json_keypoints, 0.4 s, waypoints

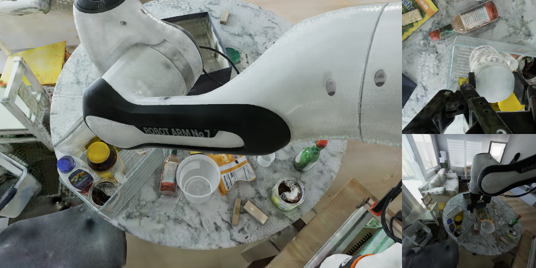R 568 197 268, 0 3 -100, -40 92 3, 47. Camera 255 295 848, 33 -31 -89, -64 -77 3
{"arm": {"points": [568.3, 193.4, 388.1, 581.2, 166.3, 267.3, 554.5, 227.3, 269.1]}}

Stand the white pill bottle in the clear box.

{"arm": {"points": [590.1, 243.3, 369.5, 594.7, 231.2, 249.4, 584.2, 256.1, 249.5]}}
